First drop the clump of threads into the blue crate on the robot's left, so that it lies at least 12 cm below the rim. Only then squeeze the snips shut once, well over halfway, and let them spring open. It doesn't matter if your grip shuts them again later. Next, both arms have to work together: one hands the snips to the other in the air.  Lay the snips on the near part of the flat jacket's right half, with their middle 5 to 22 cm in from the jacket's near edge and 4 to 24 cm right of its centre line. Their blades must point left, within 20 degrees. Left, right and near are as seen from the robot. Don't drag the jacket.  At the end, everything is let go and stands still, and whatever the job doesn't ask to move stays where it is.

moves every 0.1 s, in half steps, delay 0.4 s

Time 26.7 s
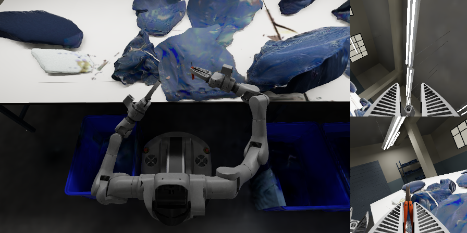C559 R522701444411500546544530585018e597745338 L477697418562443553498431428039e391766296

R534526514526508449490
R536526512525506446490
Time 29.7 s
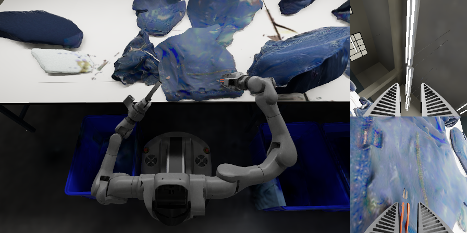C559 R572735454464566566501430571033e617723325 L478697418563443553497431428039e391766296

R546450470500540500500
R538460478500534500500
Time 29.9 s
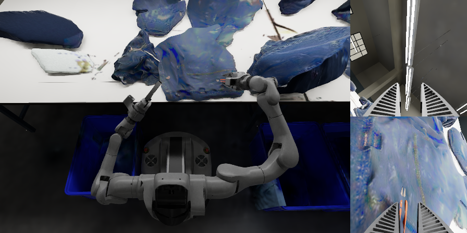C559 R574729451467565568505429570033e619720323 L478697418563443553497431428039e391766296

R526462484502528500500
R512480491502514500500
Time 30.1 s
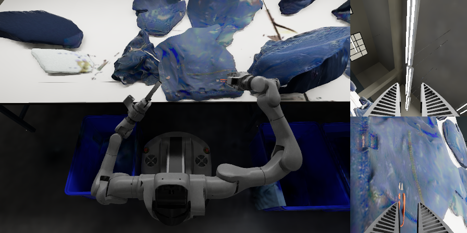C559 R578724448475565572513429569033e620718321 L478697418563443553497431428039e391766296

R500488498
R502496500
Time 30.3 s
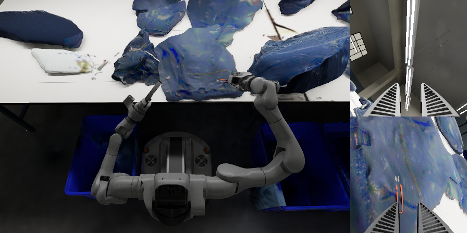C559 R583720445485566574522429567033e620716321 L478697418563443553497431428039e391766296

hold
hold
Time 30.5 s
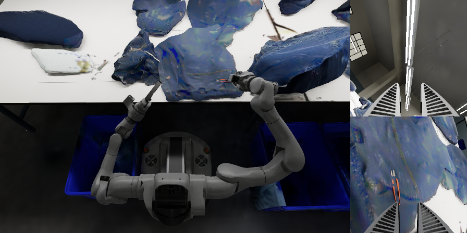C559 R584718444489565575526429565033e620715321 L478697418563443553497431428039e391766296

hold
hold
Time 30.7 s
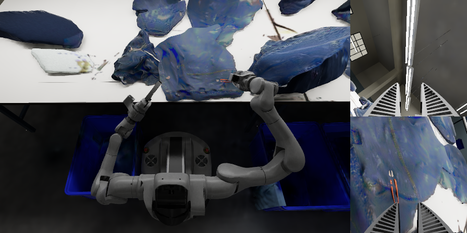C559 R585718444489565575526429565033e620715321 L478697418563443553497431428039e391766296

hold
hold
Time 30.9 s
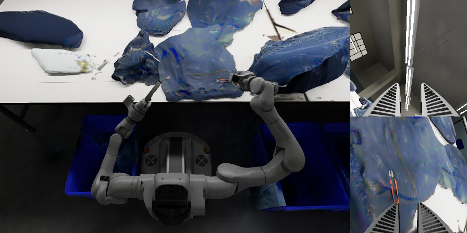C559 R585718444489565575526429565033e620715321 L478697418563443553497431428039e391766296

hold
hold
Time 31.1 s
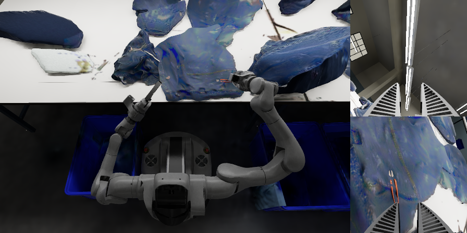C559 R585718444489565575526429565033e620715321 L478697418563443553497431428039e391766296

hold
hold
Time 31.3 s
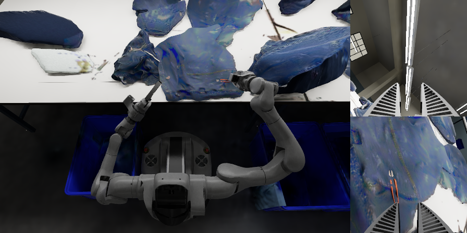C559 R585718444489565575526429565033e620715321 L478697418563443553497431428039e391766296

hold
hold
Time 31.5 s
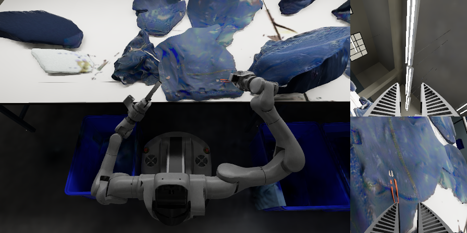C559 R585718444489565575526429565033e620715321 L478697418563443553497431428039e391766296

done
